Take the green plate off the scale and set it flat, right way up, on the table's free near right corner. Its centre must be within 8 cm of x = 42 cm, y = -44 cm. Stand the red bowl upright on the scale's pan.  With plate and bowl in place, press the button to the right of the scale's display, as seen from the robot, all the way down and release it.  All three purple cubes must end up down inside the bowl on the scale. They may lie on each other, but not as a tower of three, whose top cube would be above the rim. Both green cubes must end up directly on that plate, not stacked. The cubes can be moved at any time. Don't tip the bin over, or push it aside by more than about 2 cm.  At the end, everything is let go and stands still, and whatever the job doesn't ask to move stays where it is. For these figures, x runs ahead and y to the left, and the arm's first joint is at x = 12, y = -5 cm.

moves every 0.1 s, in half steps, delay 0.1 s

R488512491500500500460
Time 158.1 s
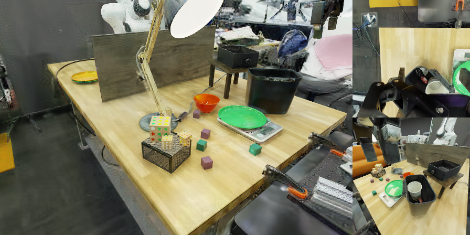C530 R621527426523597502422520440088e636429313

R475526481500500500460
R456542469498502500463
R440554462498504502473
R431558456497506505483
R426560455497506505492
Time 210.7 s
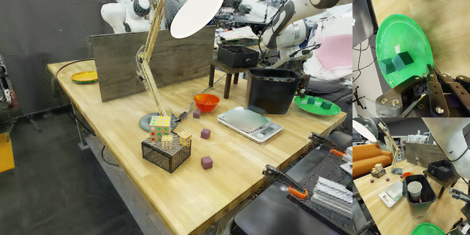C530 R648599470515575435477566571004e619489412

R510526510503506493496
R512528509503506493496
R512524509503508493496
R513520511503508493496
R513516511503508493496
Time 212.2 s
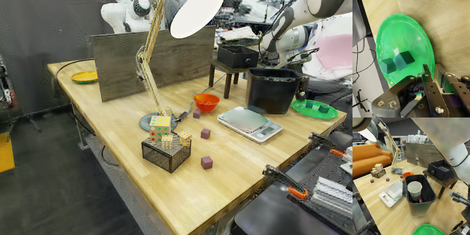C530 R650603472514575436482566573016e621494413

hold
hold
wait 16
R498486511
R495472524
R486430548502498502520
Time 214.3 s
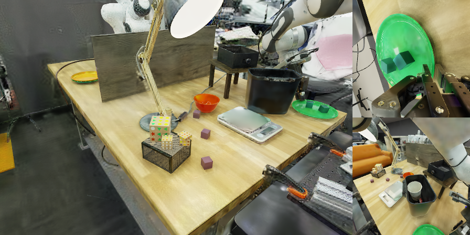C530 R650603472515575436482566573016e621494413

R477390571504496501520
R468352567507494503517
R465332555507494505508
R462324523507492505500
R472362502503494505500
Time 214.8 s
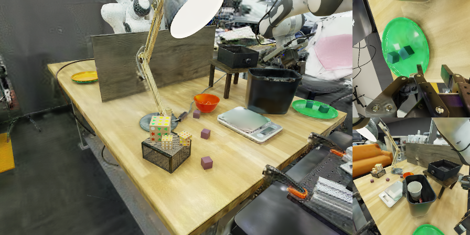C530 R644584483517579441480561576036e619490412

R469358480504494507500
R453358457502492508500
R438350442504490509500
R447378448502492508500
R443398449504492507500
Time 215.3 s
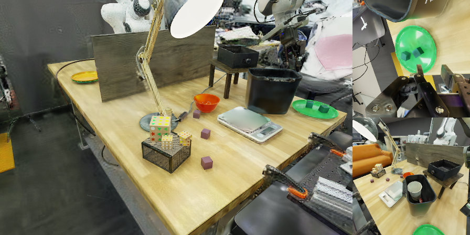C530 R636563482518582445476557578036e615474406

R441418450504492507500
R434434452506494507500
R424438454508494506500
R414442454507494505500
R408446455508496506500
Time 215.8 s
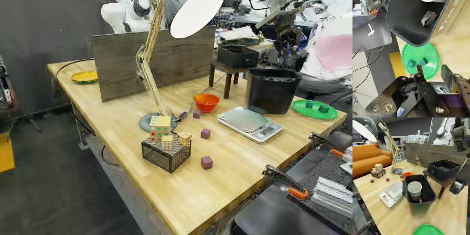C530 R623553476518584449471554579036e610460398

R406452456510496506500
R406458458510496506500
R405462460510496506500
R405466462510496506500
R404470465510498508500
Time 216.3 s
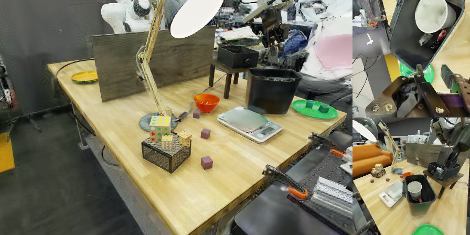C530 R606550471519587454467550580036e605453391

R402472467510498508500
R403476469508498508500
R401480469508498508500
R398486474509498510500
R396490477509498510500
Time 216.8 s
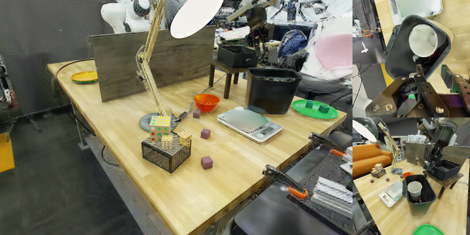C530 R588550468520589460463545581036e601449386

R397492478509500510500
R399494482509500510500
R400500486507500511500
R401504488507500511500
R402510494506500509500
